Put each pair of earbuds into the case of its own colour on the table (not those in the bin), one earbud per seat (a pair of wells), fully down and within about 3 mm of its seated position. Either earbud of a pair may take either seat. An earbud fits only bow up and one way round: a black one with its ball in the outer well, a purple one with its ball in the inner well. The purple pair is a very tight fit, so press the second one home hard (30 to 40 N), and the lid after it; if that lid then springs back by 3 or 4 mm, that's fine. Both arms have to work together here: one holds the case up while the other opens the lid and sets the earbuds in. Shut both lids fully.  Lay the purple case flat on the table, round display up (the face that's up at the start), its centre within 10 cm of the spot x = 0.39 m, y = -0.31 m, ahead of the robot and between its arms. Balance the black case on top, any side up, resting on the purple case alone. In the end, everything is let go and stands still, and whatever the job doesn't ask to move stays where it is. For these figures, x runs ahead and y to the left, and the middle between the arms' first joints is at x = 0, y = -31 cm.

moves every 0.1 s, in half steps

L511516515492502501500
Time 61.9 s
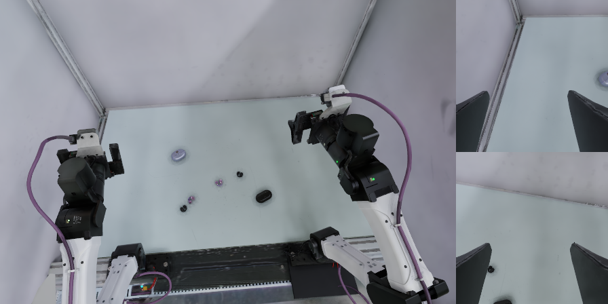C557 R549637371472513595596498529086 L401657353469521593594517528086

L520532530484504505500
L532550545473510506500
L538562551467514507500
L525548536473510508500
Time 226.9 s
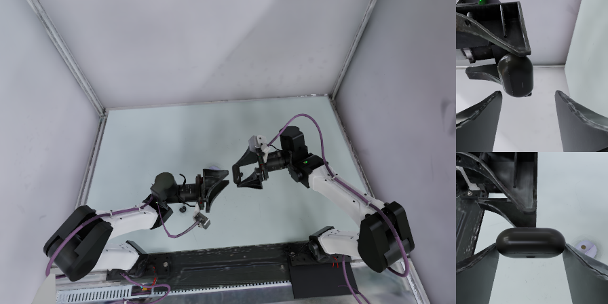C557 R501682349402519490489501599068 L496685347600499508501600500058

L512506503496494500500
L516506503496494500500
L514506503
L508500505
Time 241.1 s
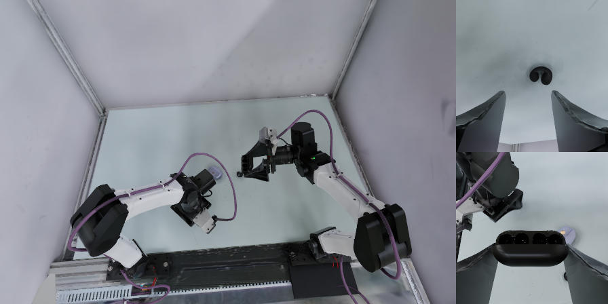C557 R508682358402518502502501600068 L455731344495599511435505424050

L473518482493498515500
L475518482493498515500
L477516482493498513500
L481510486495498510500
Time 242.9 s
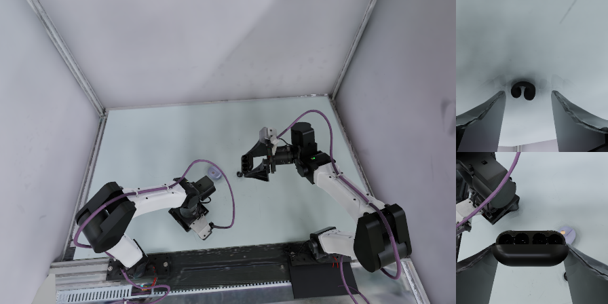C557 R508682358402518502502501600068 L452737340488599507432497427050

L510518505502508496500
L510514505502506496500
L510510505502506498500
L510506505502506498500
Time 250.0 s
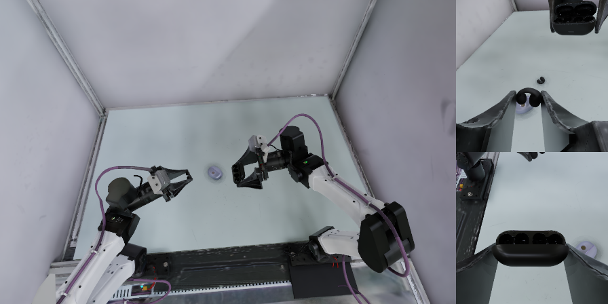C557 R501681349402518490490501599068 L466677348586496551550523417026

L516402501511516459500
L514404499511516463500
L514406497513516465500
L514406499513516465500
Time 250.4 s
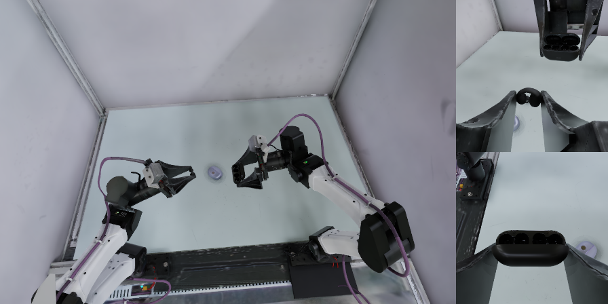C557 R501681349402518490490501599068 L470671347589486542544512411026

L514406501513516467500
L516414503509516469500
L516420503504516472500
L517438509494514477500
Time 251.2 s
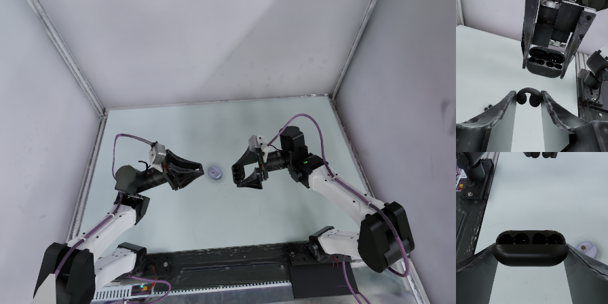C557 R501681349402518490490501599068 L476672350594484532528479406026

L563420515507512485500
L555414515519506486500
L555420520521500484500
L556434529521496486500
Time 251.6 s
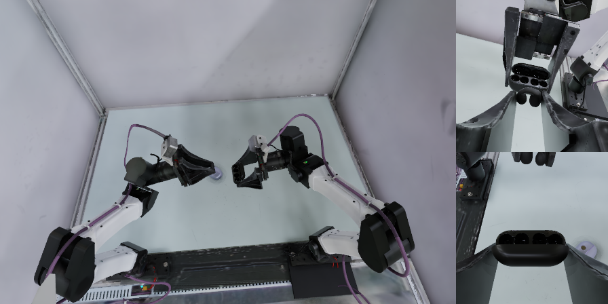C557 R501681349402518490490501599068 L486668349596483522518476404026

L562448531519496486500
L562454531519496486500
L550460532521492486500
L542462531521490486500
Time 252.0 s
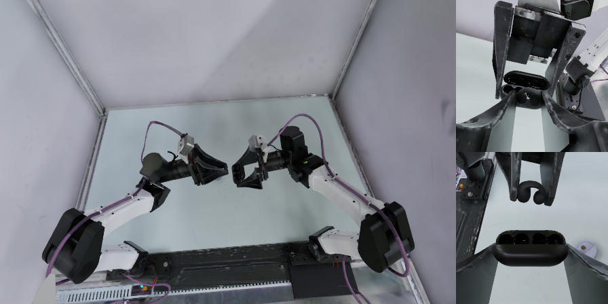C557 R501681349402518490490501599068 L496671350597486517513473405026

L526452530523488484500
L520452530523488484500
L518452530523488486500
L520456528521490486500
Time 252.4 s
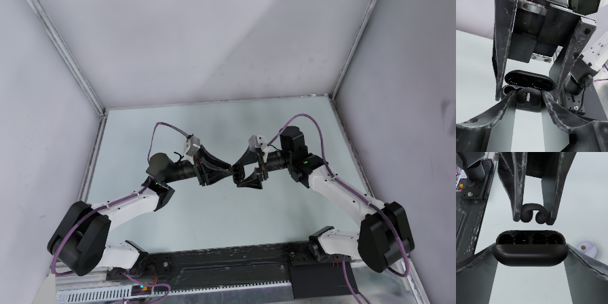C557 R501681349402518490490501599068 L498674350598487517513472405026

L516454525521490486500
L514454525521490486500
L512452525521490486500
L512458525519490488500
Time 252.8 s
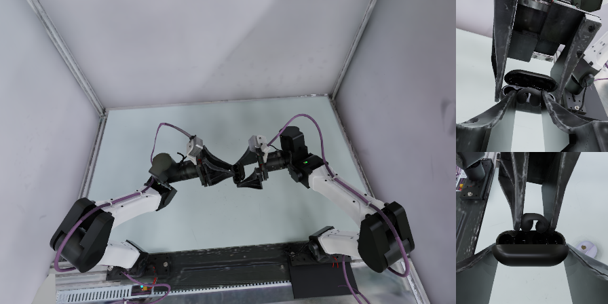C557 R501682349402519490490501599068 L500675351598487517513472405026

L514462525517490487500
L514466525515490489500
L512466525515490489500
L510466525515490489500
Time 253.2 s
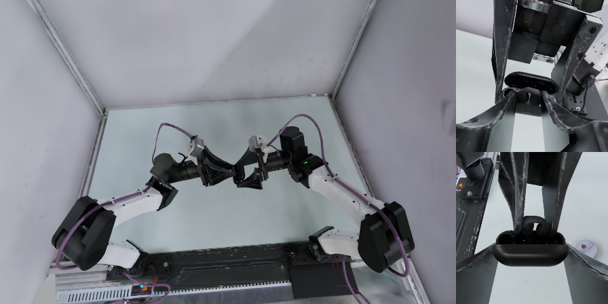C557 R501682349402519490490501599068 L500675351598487517513472405026

L508464523515490489500
L508464523515490489500
L508464523515490489500
L508466523515490489500
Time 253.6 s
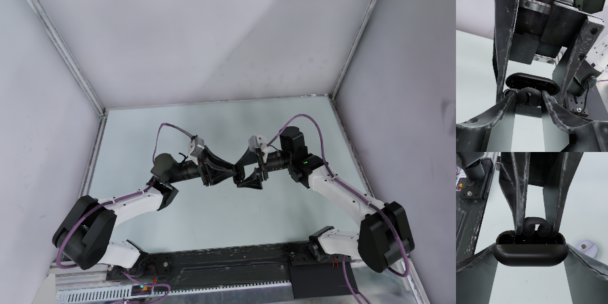C557 R501682349402519490490501599068 L501675352597486518514472405026

L506466521515492491500
L503466514513494491500
L499468508511496493500
L498478502508498495500
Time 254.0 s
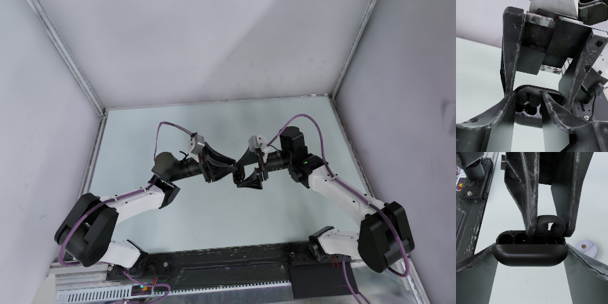C557 R501682349402519490490501599068 L502672354596483521516476404026

L498488500
L498494498
L500496498
hold
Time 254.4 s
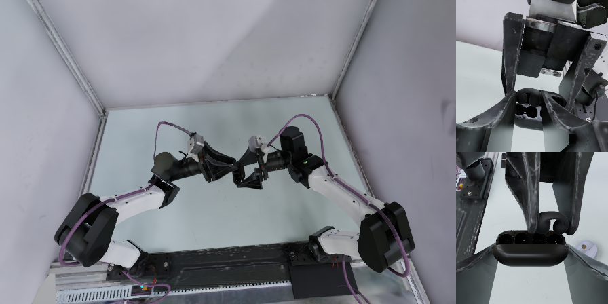C557 R501682348402519490490501599068 L502671354596481521516478404026

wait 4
L500506496504498504500
L502510496507496507500
L504514496511492509500
L504518498511490511500
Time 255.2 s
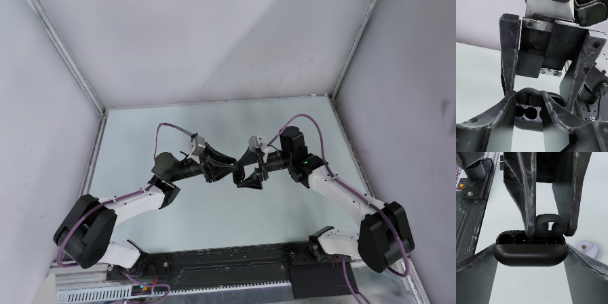C557 R501682348402519490490501599068 L503671354596482521518483403026

L502524500507492509500
L500528502501494508500
L498530504498494506500
L498534502496496506500
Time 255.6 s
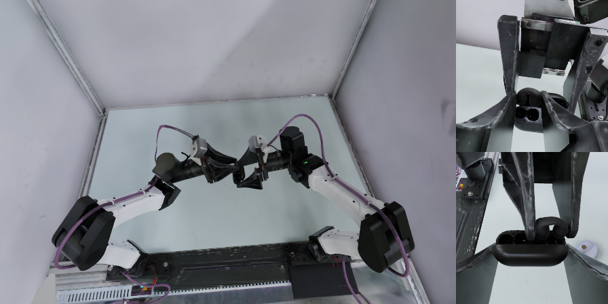C557 R501682348402519490490501599068 L503671354596483522520488403026

L498532500494498503500
L498534498494498505500
L498532498494498503500
L498532498494498503500
L498532498494498503500
L498530500494498503500
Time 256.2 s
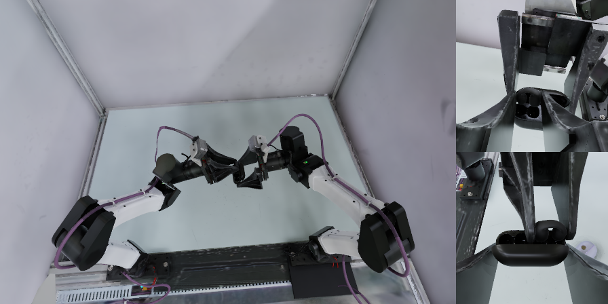C557 R501682349402518490490501599068 L503673354596483523521487403026

L498526500494500503500
L500516502
L500510502
hold
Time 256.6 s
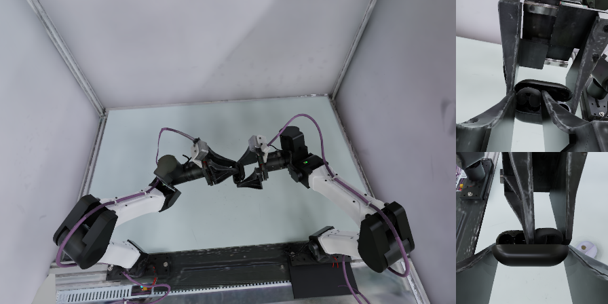C557 R501682349402518490490501599068 L503675354596485523521486403026

hold
hold
L500500500498500500514
L500500500500500500507
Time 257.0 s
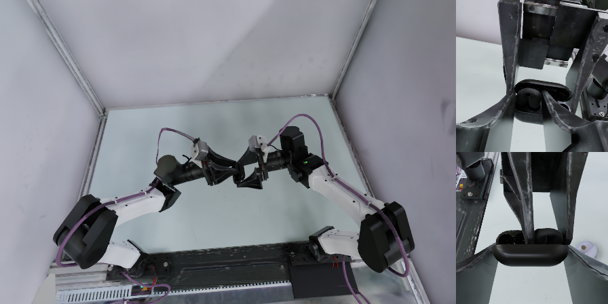C557 R501682349402518490490501599068 L503675354596485523521486403032

hold
hold
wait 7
L475498490498504502500
L449496482498506504500
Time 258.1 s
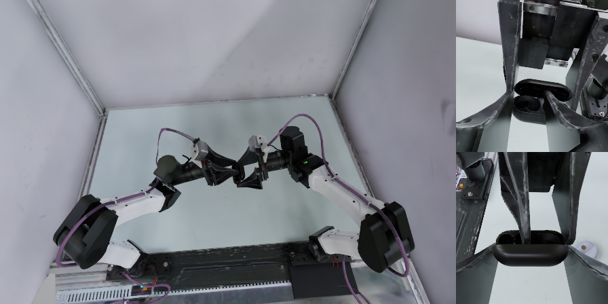C557 R501682349402518490490501599068 L502675354596485523521486403033

L442520477483508511500
L444542475468508517500
R516502521500508500490 L444550467462506525500
R531500543500516500490 L433558460457504533500
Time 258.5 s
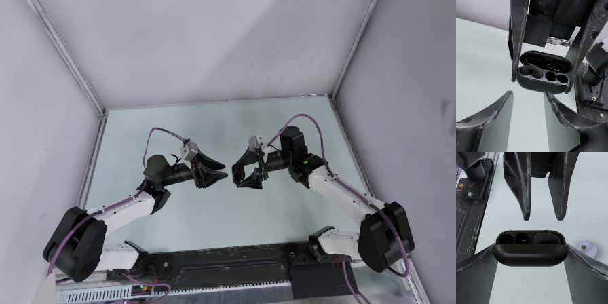C557 R502682349402518490490501600068 L492679352597494525523477405033

R533500543500518500490 L441544461466504529500
R546500556500524500490 L448520478482496523500
R553502561500526500490 L456510496496492520500
R564502571500532500490 L451494514507484517500
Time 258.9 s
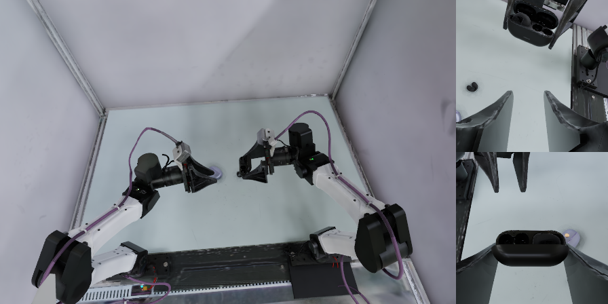C557 R508681357402518502502501600068 L484683350595507529530471409033

R552502554500524500490 L461482515511486511500
R552502548500524500490 L478488520515488517500
R558502549500526500490 L492506527512492525500
R573502560500532500490 L497520536512490531500
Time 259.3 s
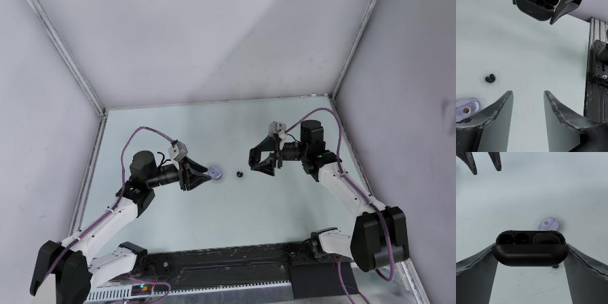C557 R517681366403518516516501599068 L480683353593513536538479410033

R558502547500524500490 L498520528508494525500
R559502541500524500490 L506526521508498529500
R565502541500524500490 L511524517508500531500
R580502551500532500490 L518520522511502535500
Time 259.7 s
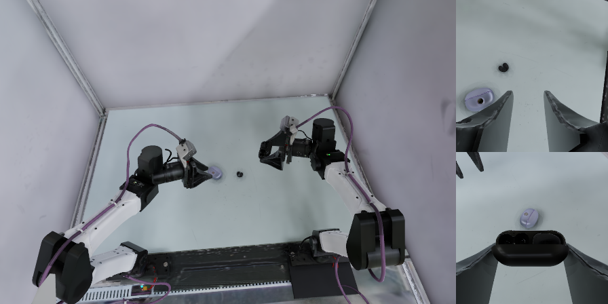C557 R526681373406518529529501596068 L481689357589525538542486410033

R563502537500524500490 L513514517508502529500
R564502531500524500490 L511516517508502529500
R570502532498526500490 L511518517508504531500
R589502539498532500490 L517518517507506535500
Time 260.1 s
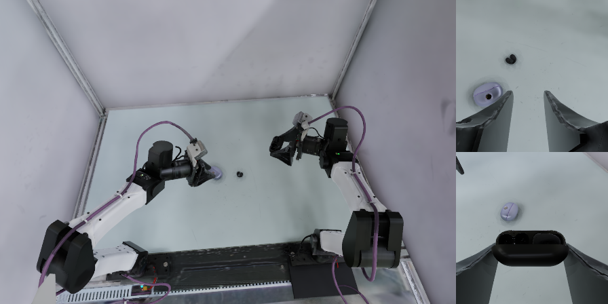C557 R536681378411518541542501591068 L483693360585537538543494410033

R568502530498524500490 L513510513508506529500
R568502524498524500490 L511512511506508529500
R572504522498524500490 L511512511506508531500
R592506526498532500490 L517514515505510535500
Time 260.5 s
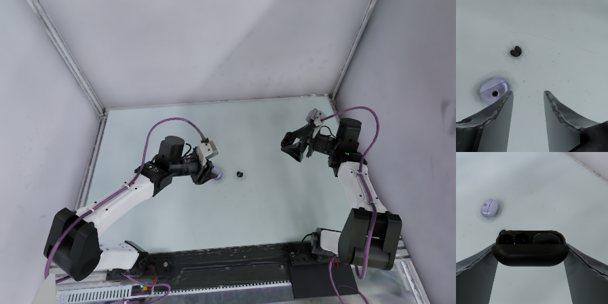C557 R547681383417518553554500584068 L486696362580548536540501408033

R573506518498524500490 L513508509506510527500
R541506509498514500490 L513514511505512533500
R518506503498506500490 L517520515505516541500
R510506501 L526522520504522548500
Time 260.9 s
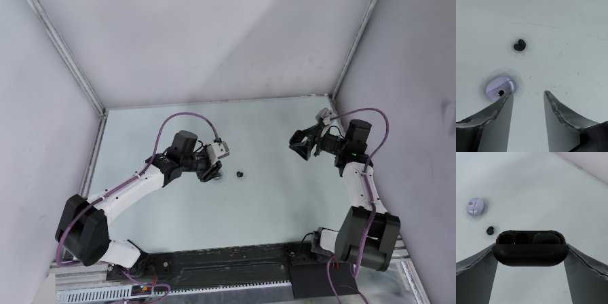C557 R553681384421518559560500580068 L489700365573561532534509406033

R510506501 L526530520502524552500
R510506501 L517536513500526554500
R510506501 L511536511499528556500
R510506501 L509536509498530554500
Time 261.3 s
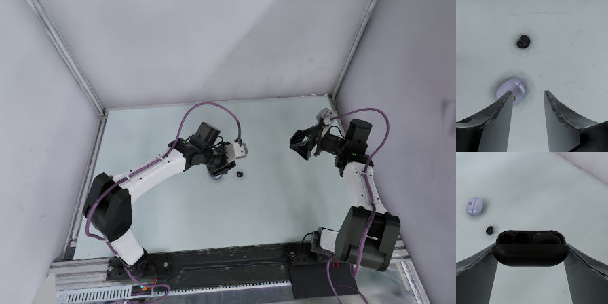C557 R554681384422518559560500580068 L495706370559577525520516403033

R508506501 L507536507498532554500
R504506500 L506538504496534554500
R502506498 L504538504494536554500
R500506498 L506540502492538552500
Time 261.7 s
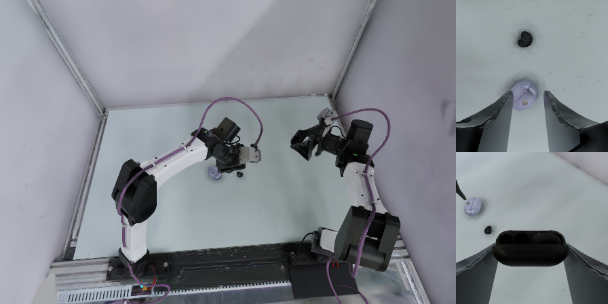C557 R555681385422518560561500579068 L499712374542589517501518402033

R500506498 L504542502490540551500
R500506498 L510544505490540547500
R500506498 L517544509491542541500
R500506498 L517544507491540535500
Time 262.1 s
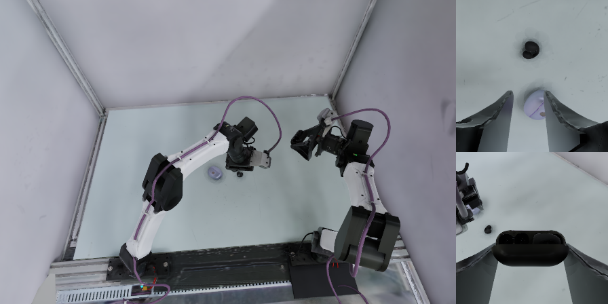C557 R555681384422518560561500579068 L504721380526596509480515403033

R500504500 L512540503492536529500
L506534497492530525500
L501520492492524519500
L497514488493518515500
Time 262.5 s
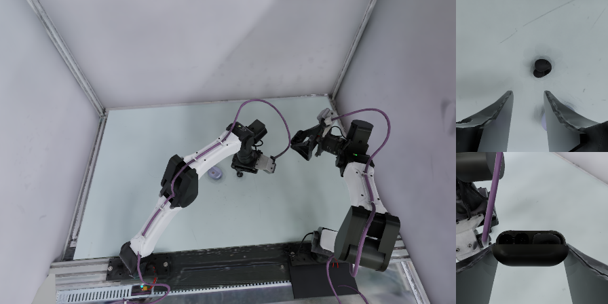C557 R555681384422518560561500579068 L508728383518598506467512406033

L493512483493514513500
L491510483493512511500
L495510484493510509500
L495510484493508507500
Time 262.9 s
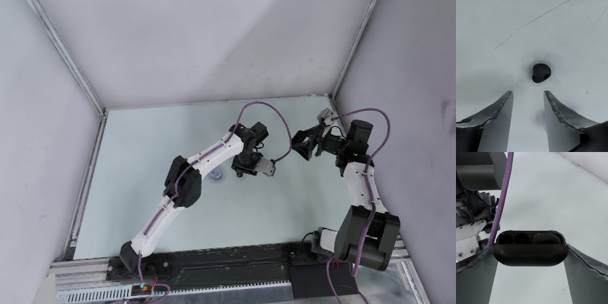C557 R555681384422518560561500579068 L508731383514599504463509408033

L497510486493508507500
L497510486493508507500
L499506486494508505500
L497502484494506505500
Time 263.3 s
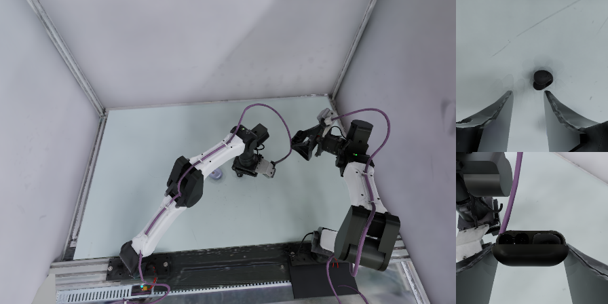C557 R555681384422518560561501579068 L508734383513599504461508408033

L495494482494506505500
L497490482496504504500
L495490482496504504500
L495492482494504503500
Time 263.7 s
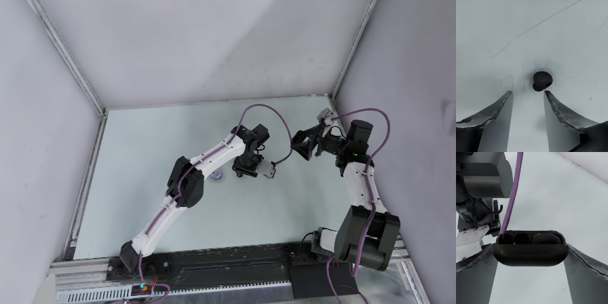C557 R555681384422518560561501579068 L508734383512599503460508409033

L493492483494504503500
L495492488
L498494494
L502496498
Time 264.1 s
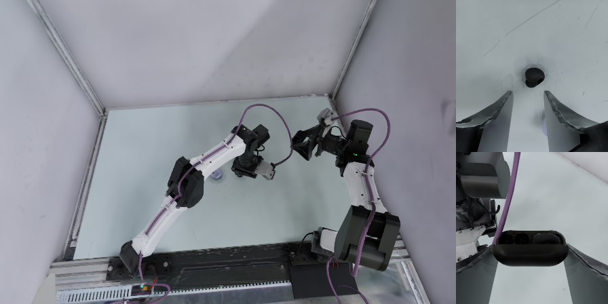C557 R555681384422518560561501579068 L507733381510599501459505409033

hold
L504500500
L504500500
L504502500
